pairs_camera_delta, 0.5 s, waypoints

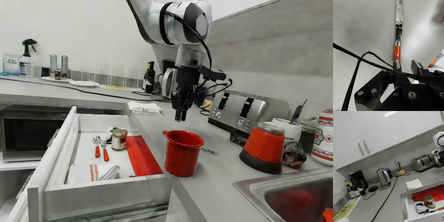R 47 23 557, -15 97 22, -57 10 -81, 28. Camera 222, 16 -96 -23

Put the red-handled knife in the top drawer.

position x=-6 y=+64 z=+23 rotation rx=+0.9 ry=-1.5 rz=+0.5 grip=-1
